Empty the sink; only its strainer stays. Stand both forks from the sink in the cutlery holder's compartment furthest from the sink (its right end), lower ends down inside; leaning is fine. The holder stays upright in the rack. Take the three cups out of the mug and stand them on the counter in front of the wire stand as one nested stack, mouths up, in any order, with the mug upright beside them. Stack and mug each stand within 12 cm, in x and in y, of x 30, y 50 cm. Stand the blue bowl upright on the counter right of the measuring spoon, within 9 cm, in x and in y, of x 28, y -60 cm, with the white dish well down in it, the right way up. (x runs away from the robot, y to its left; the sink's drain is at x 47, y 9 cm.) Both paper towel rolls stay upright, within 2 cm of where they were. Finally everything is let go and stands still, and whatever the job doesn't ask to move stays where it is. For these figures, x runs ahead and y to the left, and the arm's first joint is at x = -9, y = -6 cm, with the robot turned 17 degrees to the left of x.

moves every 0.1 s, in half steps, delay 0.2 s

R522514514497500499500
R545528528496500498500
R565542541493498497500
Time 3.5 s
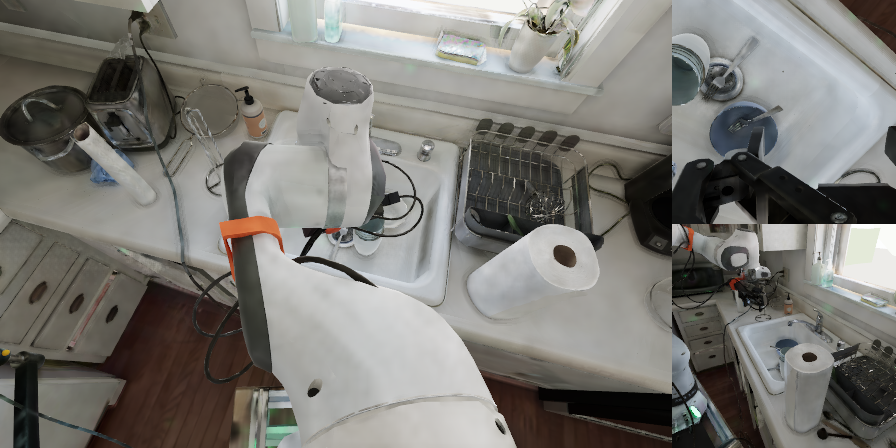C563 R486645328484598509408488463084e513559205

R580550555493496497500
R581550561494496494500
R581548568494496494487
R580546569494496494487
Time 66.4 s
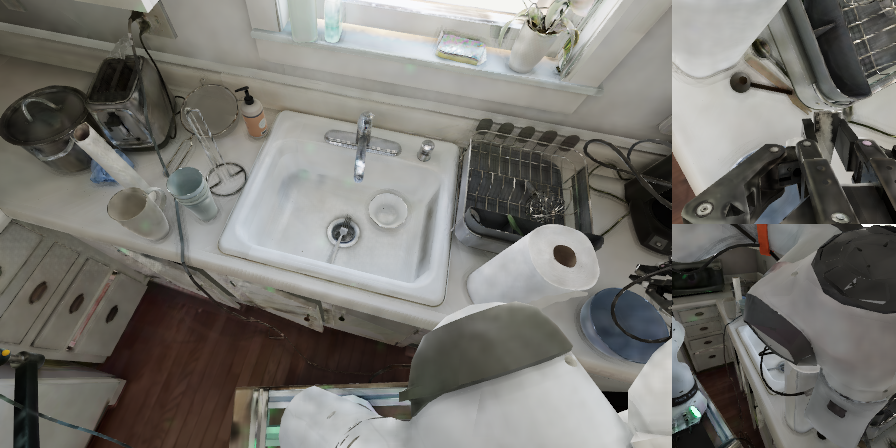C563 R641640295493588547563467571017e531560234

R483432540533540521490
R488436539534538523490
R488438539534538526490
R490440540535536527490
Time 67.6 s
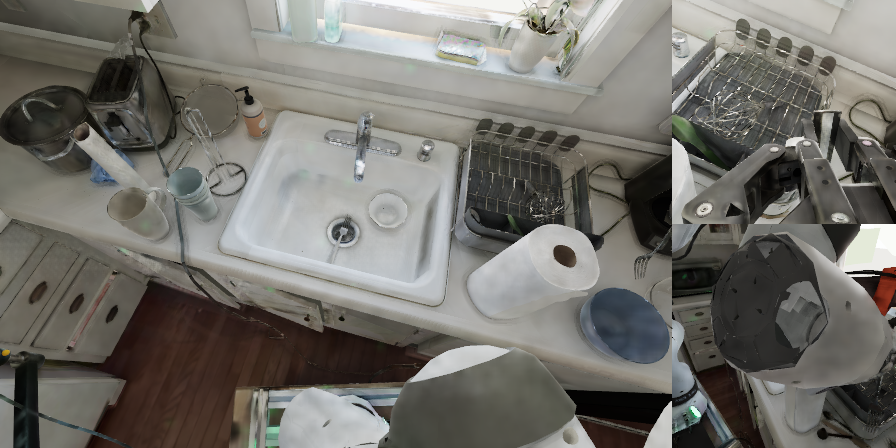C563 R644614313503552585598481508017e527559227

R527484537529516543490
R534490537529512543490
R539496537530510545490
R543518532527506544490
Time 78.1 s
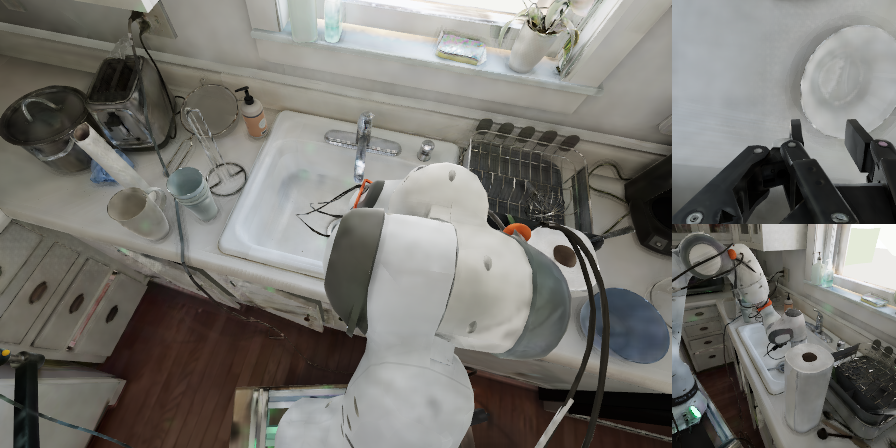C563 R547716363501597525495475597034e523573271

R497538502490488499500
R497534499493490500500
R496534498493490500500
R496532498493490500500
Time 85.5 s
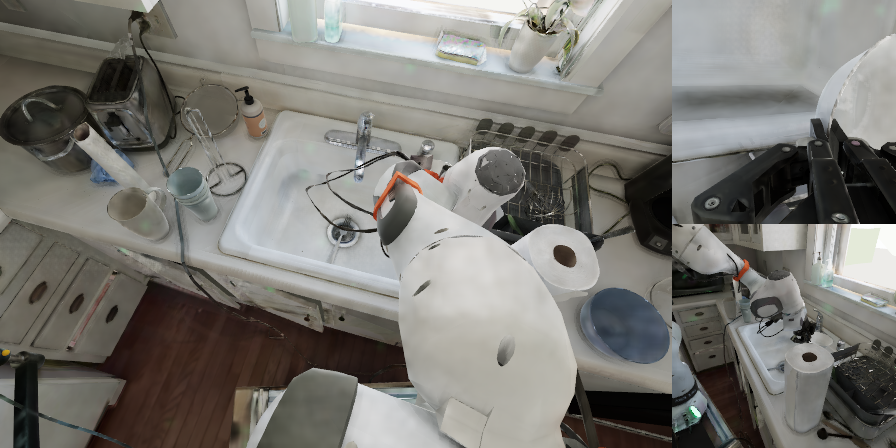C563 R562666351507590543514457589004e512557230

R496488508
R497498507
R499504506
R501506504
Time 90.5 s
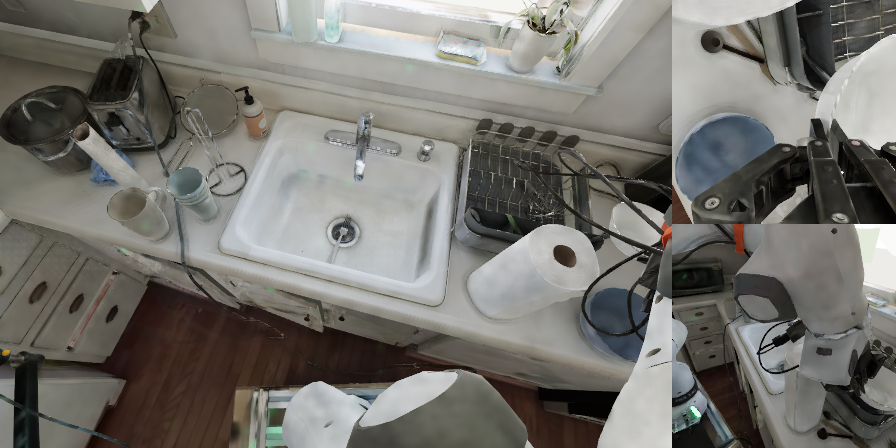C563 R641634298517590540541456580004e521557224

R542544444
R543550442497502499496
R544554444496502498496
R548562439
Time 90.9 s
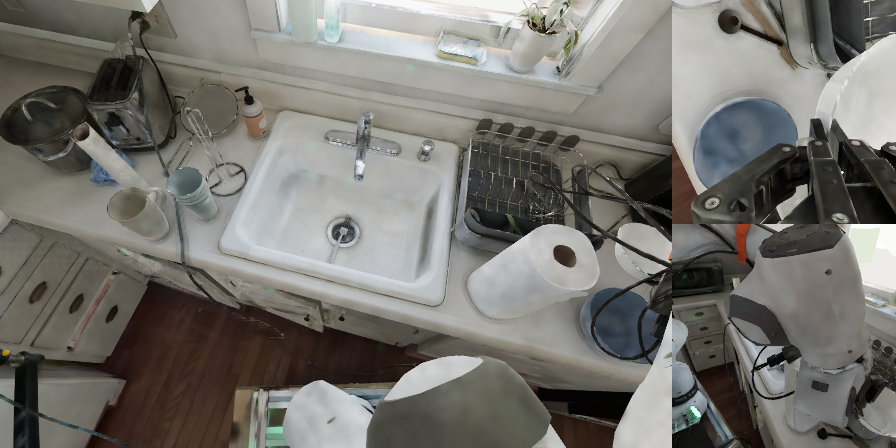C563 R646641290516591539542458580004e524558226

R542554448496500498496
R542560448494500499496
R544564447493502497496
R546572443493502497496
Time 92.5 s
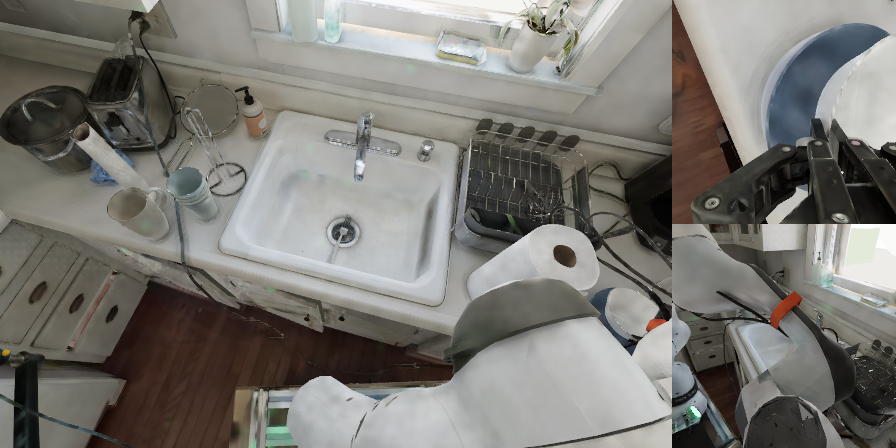C563 R660677268516593533548463580004e542566241

R509532489
R509528489
R508526487
R508524487
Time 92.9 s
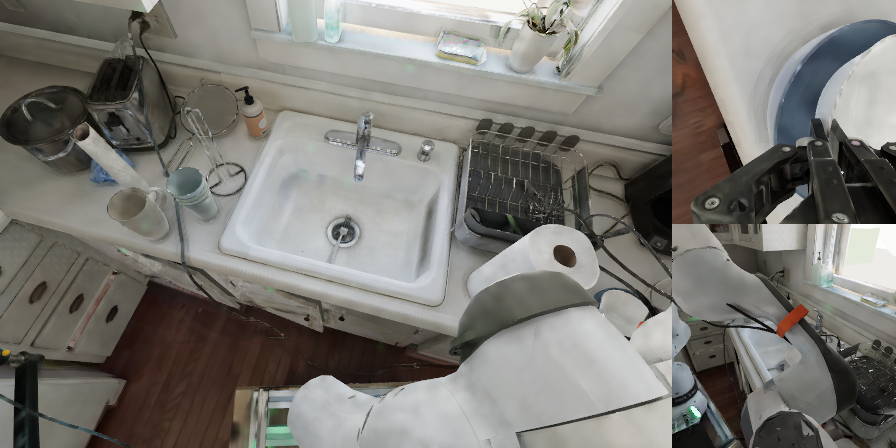C563 R660682268516593533547463580004e544567243

R508522487
R507522486
R507522486
R507518486
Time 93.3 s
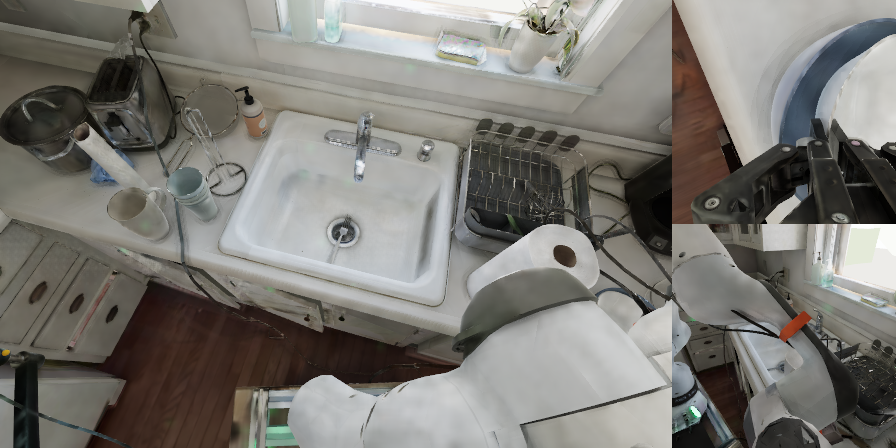C563 R660685269516593533547463580004e546568244

R508512487
R508508487
R507506488
R507504488
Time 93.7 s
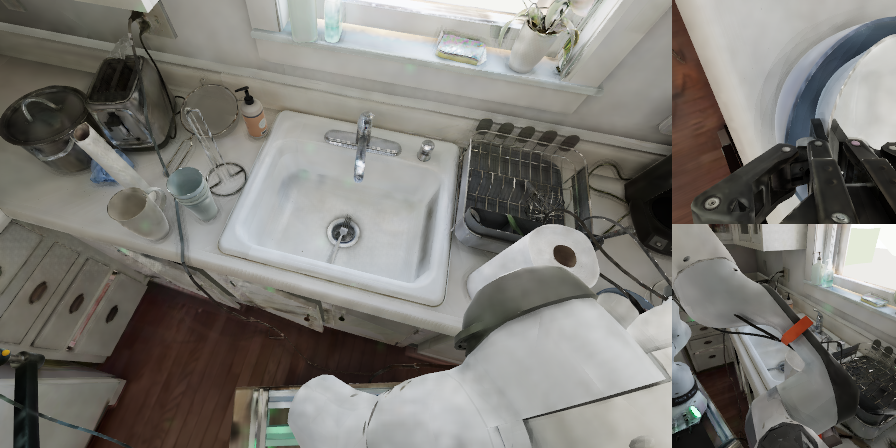C563 R660687268516593533547464580004e546569245

R507504488
R504504488499500498517
R503504491499500498517
R499504496500500500516
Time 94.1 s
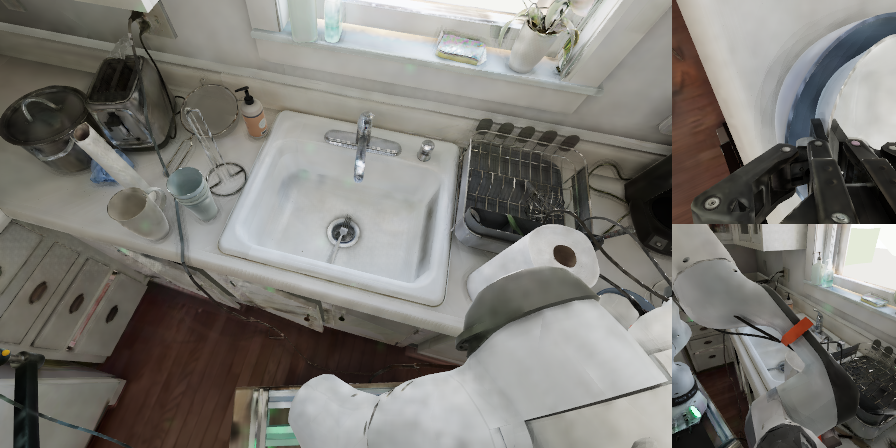C563 R661687268517593533547463580005e547569245

R498502501500498500507
R497504502
R496504501
R497504499
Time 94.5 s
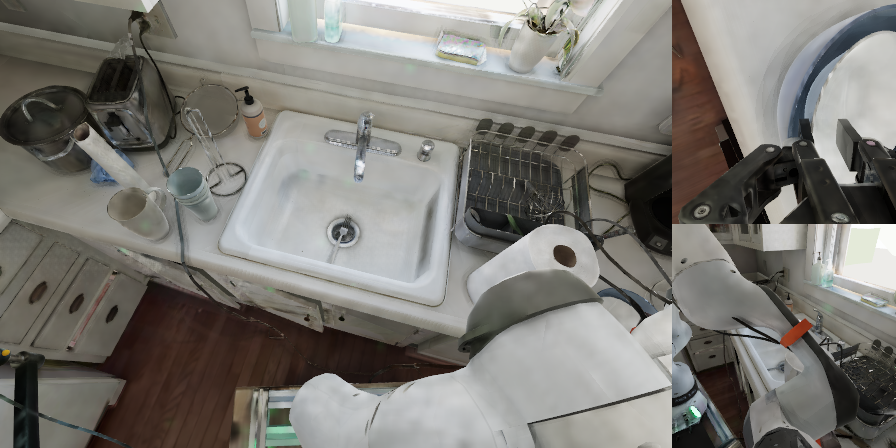C563 R662687267518593533546463581021e547569244

R497502499
R497502499
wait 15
R493480493
R490460485
R468426473498496501500
R448396465497492499500
R410378466494486499500
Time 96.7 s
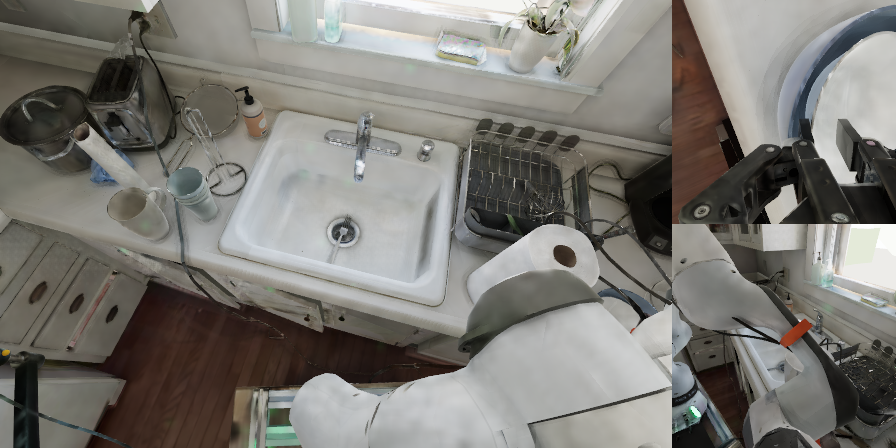C563 R662687266517593532545463581021e546568243

R377372471494482499500
R391404488498486501500
R374414495498484501500
R366420493496478501500
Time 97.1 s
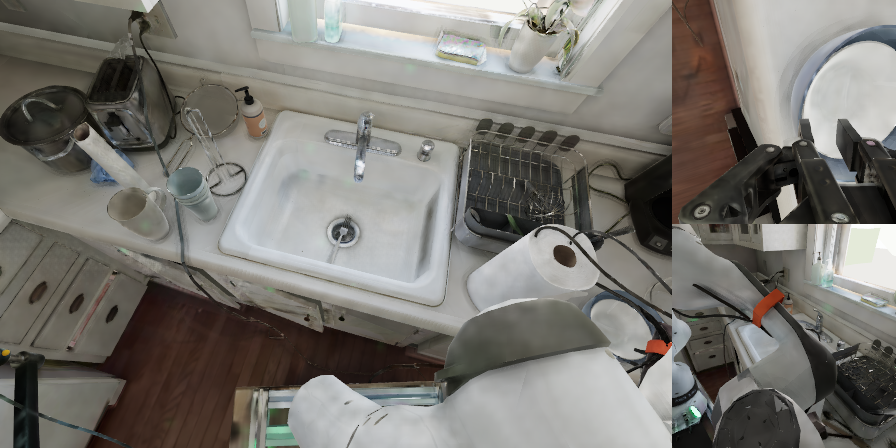C563 R654673259515595528537468587021e536562234

R367428495493478500500
R371428501494478499500
R378432504496480498500
R407448504496488498500
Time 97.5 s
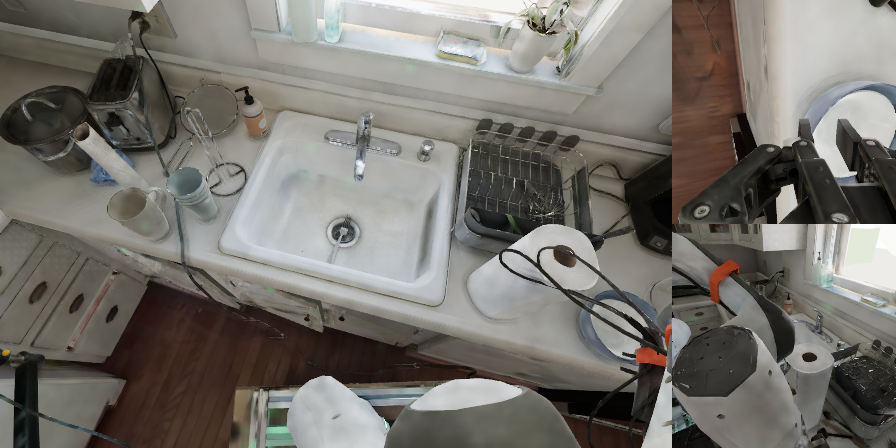C563 R638663257511596525526473593021e522558220

R410454502496488498500
R409458500494486499500
R402458500490484499500
R419464501492488498500
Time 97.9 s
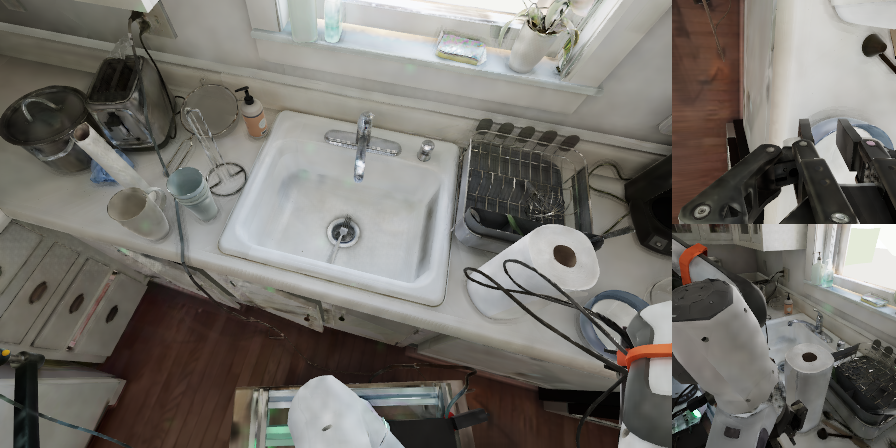C563 R625656258509597524516475596021e509558209

R417464505493488497500
R412466508492486498500
R403468509490484499500
R421472507492490498500
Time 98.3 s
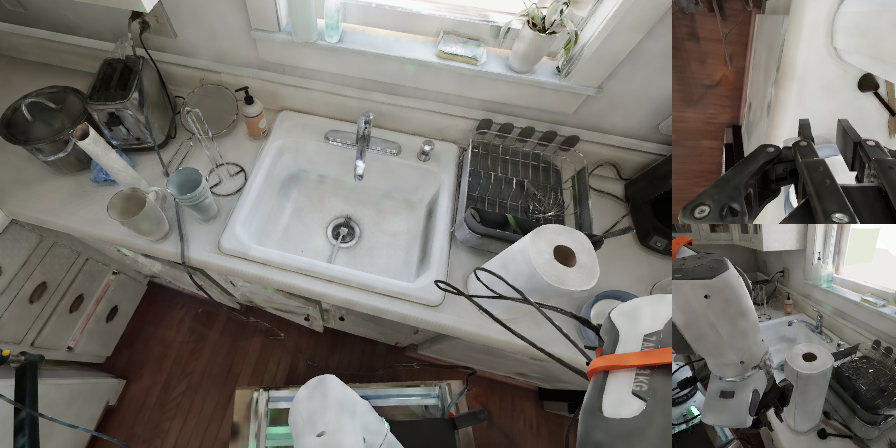C563 R613652260506598521506479598021e501559203

R421476511491488497504
R418480514491486497500
R409482522489484498500
R426484518492488498500
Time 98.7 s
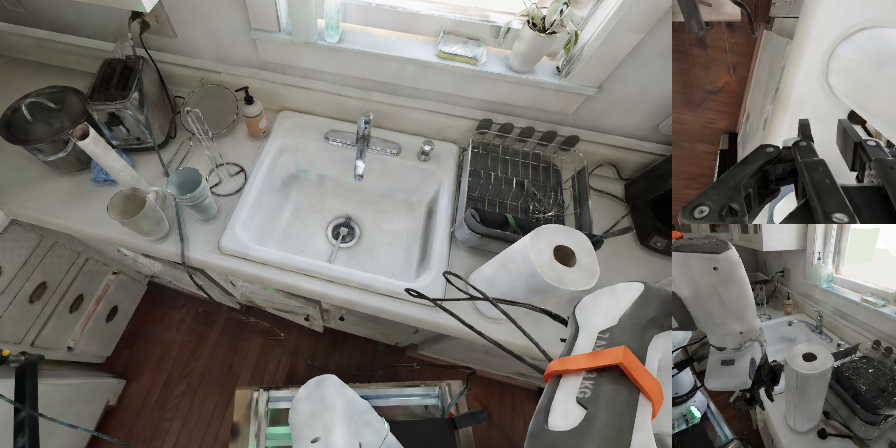C563 R601649262503598517496483598023e493562199

R427488527492488498500
R427494534492486498500
R417498545490482499500
R433498540492486498500
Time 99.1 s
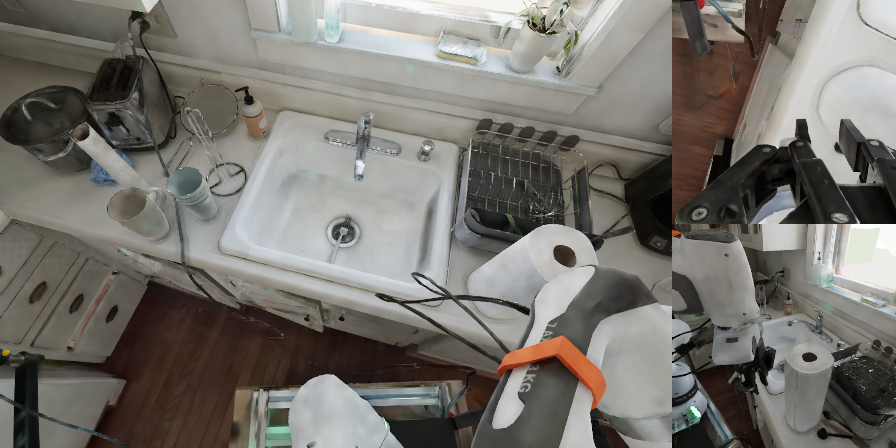C563 R590647266500599513487487598025e488564196

R435504543492488498500
R436512548493486500500
R429518556494484502500
R439514550496490501500
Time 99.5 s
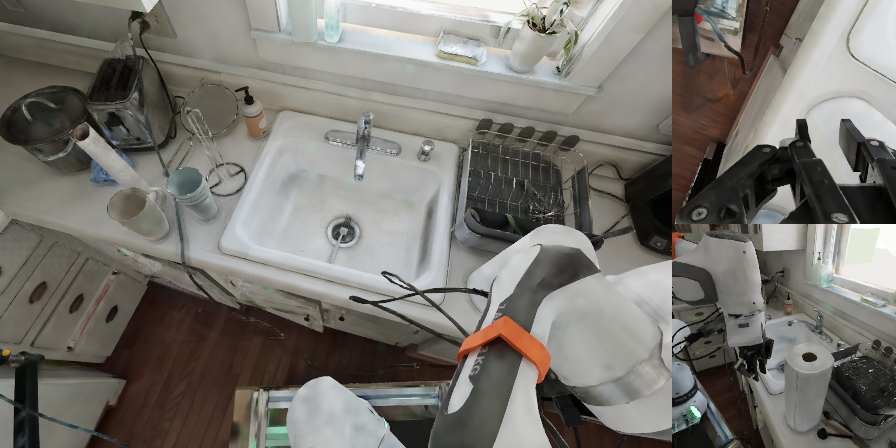C563 R581649272499600508476492597025e487565194

R440518554497490502505
R441524559497490502505
R438532565498488504500
R451528556498492501500
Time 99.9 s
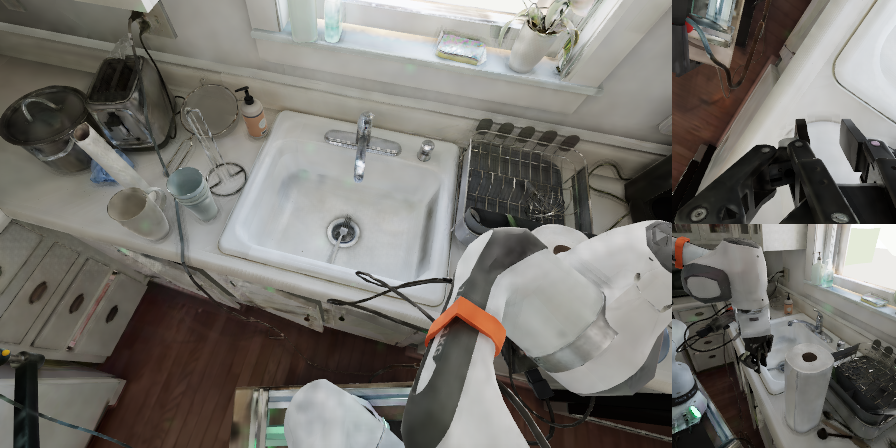C563 R572652279497600504467495594028e489565193

R454536561498492501500
R456542568500490500500
R452550575501488502500
R461542564503492501500
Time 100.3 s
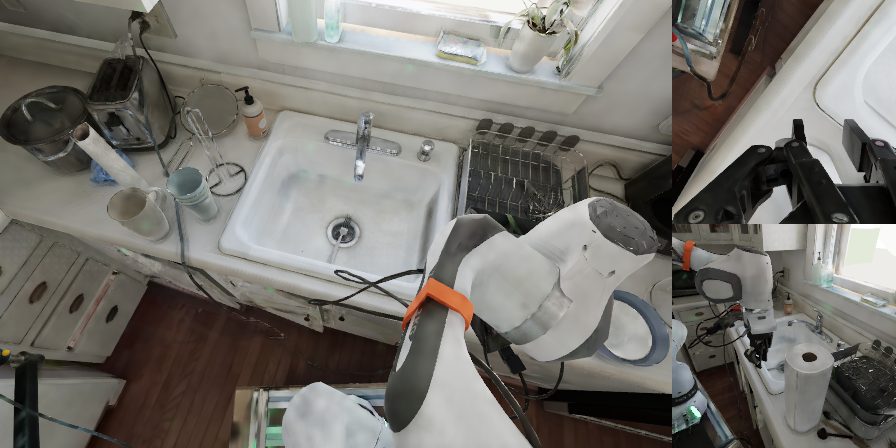C563 R564657286495600501459497591030e491564195

R461546564502492499500
R459548565502492499500
R453554570502490499500
R461546560503492501500
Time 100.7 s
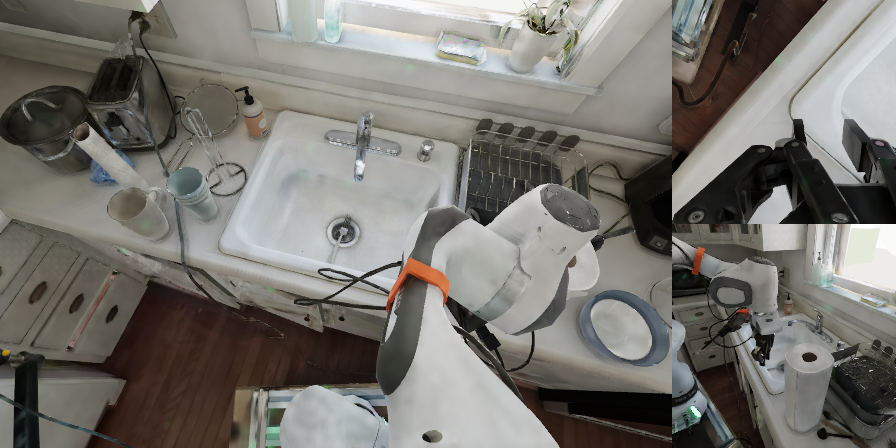C563 R557663293493600500452497588030e496561199

R459550561504492499505
R458552564503492498505
R452558568503488498500
R459548558503492498500
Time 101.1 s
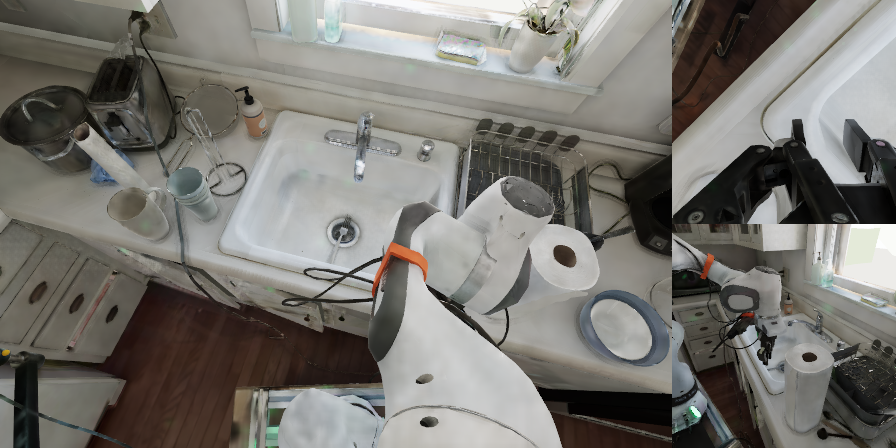C563 R551671300493600498446497584033e500559205

R458552559503492498500
R459554561503490498500
R452560565503488498500
R459550558503492498500
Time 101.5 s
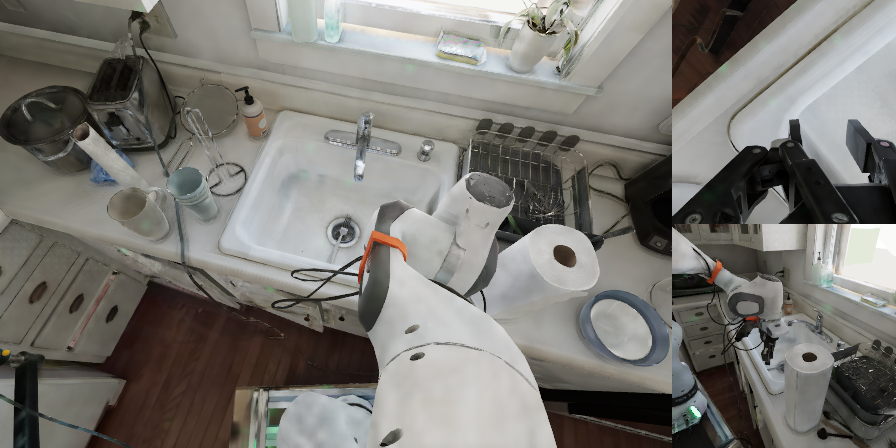C563 R545678307493600498440498580036e504557212

R456554560503492498500
R456554563503490498500
R451558571503488498500
R458546564503492498500
